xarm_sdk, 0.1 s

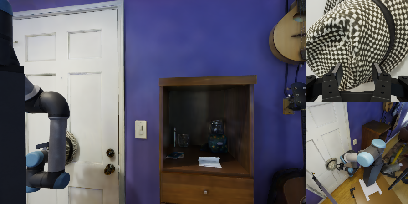R 404 413 -451, 72 66 -23, 70 -69 21, 44. Camera -145 -714 -93, 84 54 -1, 54 -84 0
arm.set_servo_cartesian([404.2, 412.9, -450.6, 138.4, -71.9, 85.5])
arm.set_gripper_position(441)

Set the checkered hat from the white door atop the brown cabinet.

arm.set_servo_cartesian([407.8, 418.2, -451.5, 138.9, -72.3, 84.8])
arm.set_gripper_position(437)
